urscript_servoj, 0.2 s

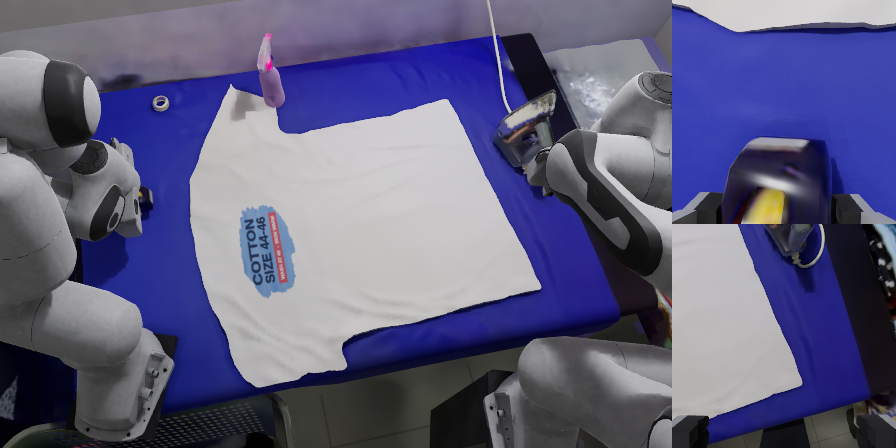R joints 1 -38 1 -158 1 120 45, 330 -402 312, -1 0 -100, 2 -100 0, 78. L joints -9 20 23 -166 20 199 110, 353 482 51, 22 7 -97, -93 -29 -23, 53. Camera -179 -12 1154, 43 3 -90, 11 -99 2
servoj([0.0093, -0.6590, 0.0167, -2.7618, 0.0121, 2.0927, 0.7784]) # right
rq_move(0) # right
servoj([-0.1494, 0.3439, 0.4093, -2.8953, 0.3563, 3.4682, 1.9157]) # left
rq_move(81) # left

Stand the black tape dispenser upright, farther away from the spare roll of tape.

servoj([-0.1890, 0.3796, 0.4141, -2.9210, 0.3163, 3.5321, 1.9167]) # left
rq_move(213) # left
